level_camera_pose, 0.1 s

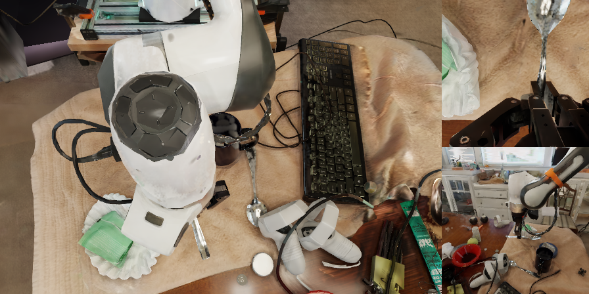R -48 541 145, 0 100 3, 94 -1 34, 11. Camera 641, 1 89 45, 100 -1 0
R488635286500600503594499534011

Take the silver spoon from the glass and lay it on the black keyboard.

R488634287499600503594499534000
